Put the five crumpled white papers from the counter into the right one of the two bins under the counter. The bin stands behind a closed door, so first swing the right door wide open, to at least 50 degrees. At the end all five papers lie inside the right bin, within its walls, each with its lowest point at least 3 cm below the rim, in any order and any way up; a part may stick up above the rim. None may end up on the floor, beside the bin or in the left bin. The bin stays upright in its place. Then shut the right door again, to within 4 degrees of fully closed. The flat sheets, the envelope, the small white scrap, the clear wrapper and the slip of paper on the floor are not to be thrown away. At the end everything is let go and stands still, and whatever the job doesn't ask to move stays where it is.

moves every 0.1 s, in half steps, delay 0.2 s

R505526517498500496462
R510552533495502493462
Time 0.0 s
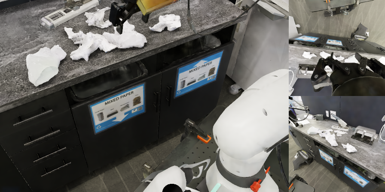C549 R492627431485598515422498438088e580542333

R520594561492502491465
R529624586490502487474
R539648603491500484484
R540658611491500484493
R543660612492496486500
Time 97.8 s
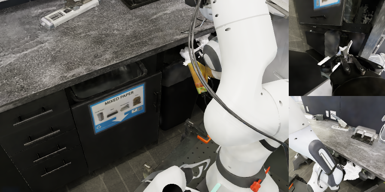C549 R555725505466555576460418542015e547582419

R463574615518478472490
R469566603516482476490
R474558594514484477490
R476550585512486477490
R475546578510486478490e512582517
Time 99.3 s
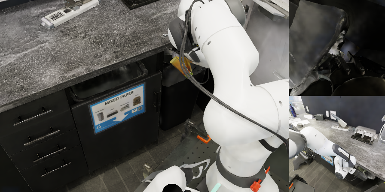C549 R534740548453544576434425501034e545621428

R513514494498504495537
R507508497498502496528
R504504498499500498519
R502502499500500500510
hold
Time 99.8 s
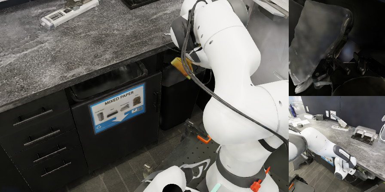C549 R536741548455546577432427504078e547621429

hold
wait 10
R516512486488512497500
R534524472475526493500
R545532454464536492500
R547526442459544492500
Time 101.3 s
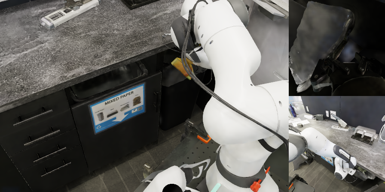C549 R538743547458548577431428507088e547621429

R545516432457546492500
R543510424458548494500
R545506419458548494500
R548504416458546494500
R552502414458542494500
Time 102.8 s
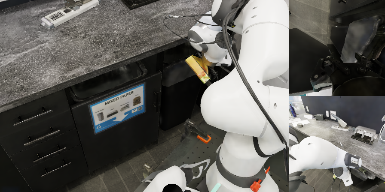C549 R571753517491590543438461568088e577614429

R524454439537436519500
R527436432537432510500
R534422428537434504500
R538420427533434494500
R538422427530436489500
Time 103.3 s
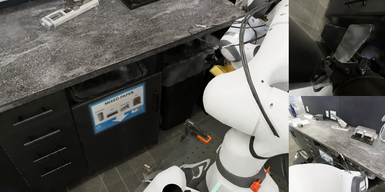C549 R583748515465575556425442531088e597606422

R540432426524436481500
R544444426520436476500
R552460425516438471500
R561472425512440468500
R566488425509442466500
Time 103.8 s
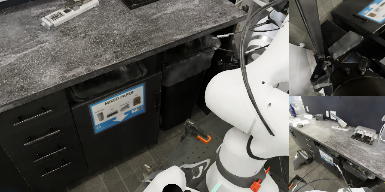C549 R595738509452568555415448490088e606597415

R569498424506442464500
R568510426504442463500
R569518433501444462500
R567530438501446462500
R563540444498446461500
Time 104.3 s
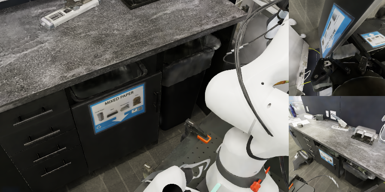C549 R613737498452578541417474451088e608593412

R556550449497450462500
R554562454497452462500
R544574461495456463500
R535580465495458463500
R501568478495472474500
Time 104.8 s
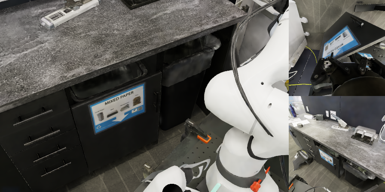C549 R626744489461588528433494426088e607595414

R473552488495484485500
R455532496498496495500
R449518498497502499500
R433508497501510502500
R418502492502514504500
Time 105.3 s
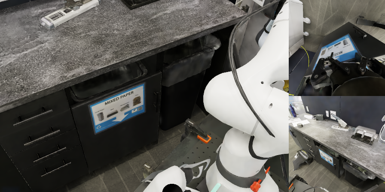C549 R625754486468592521445500417088e604601417

R390500494501520508500
R370496493502520510500
R362492499503522512500
R362488504505522511500
R367486510505522511500
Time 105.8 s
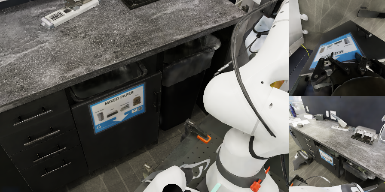C549 R612756489468591526439501421088e602601418

R373490514504522509500
R381494522504522509500
R384502529504522509500
R389506540504522509500
R394512553504524509500
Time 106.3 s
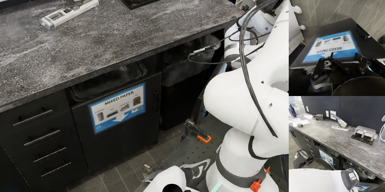C549 R585753497467587536428502430088e600602420

R401514563506524508500e507588512
R406518570506524508500e497602514
R417522569506522508500
R429526568504522509500
R440528563502518505500
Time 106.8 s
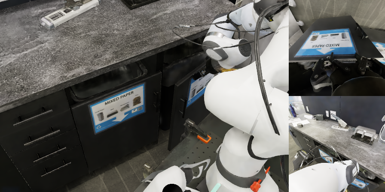C549 R565750510468583545420502440088e598611422

R441526559502514504500e397524539
R446522546500510500500e395508535
R452516534500510500500
R462508519498508501500
R478500510
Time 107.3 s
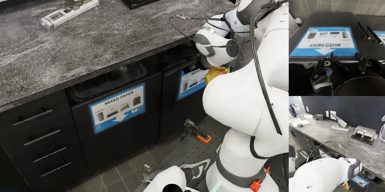C549 R557753522469580551415500448088e590619426

R491502500e472486506
R495504493e478486505
R491506489
R485502487
R484498488
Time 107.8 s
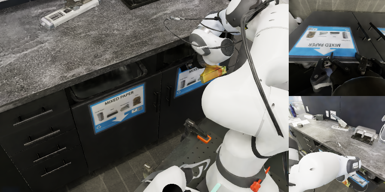C549 R555753525470579553414501450088e584620428

R487496490
R492494492
R499496492
R501498493
R504502494
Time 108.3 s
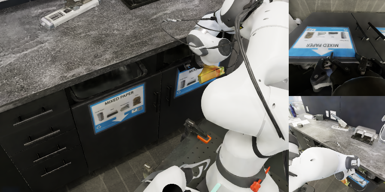C549 R553754525470580552413500451088e581619429

R502502495
hold
hold
hold
hold
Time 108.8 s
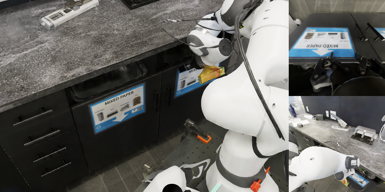C549 R553754523470580552413499451088e581618429

hold
hold
R501494471500494500500
R507490442497492499500
R526480421497492499500e500418491
R545470413e494396487
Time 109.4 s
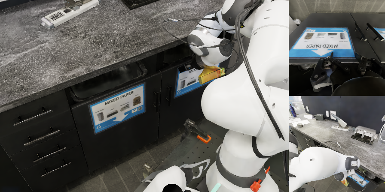C549 R553754522469580551413499450088e582616429

R553462418501498497500
R551454427
R539456444500500496500e466412487
R531460456501500497500e456424489
R513472470
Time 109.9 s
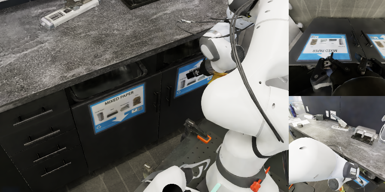C549 R561751510469580551414498450088e584605427

R497482484
R489490494
R488496499
R492498501
R493500503
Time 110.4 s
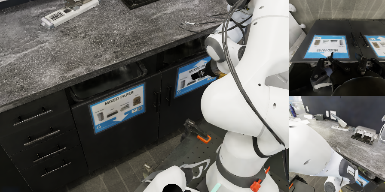C549 R565746504470580552413499450088e580595425

R493500505
R495500504
R497500503
hold
hold
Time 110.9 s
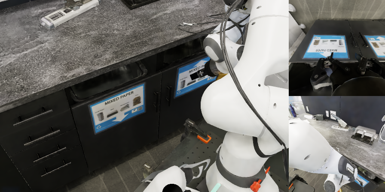C549 R564746504470580551413499450088e579595425

R503502503
hold
hold
hold
hold
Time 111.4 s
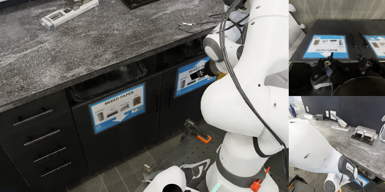C549 R564746504470580551413499450088e578595425

hold
hold
hold
hold
hold
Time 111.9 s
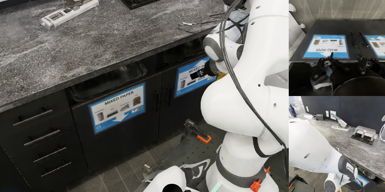C549 R565746504470580551413500450088e578595425

hold
hold
hold
hold
hold
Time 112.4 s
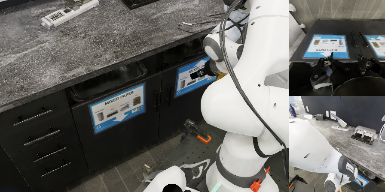C549 R565746504470580552413500450088e578595425

done
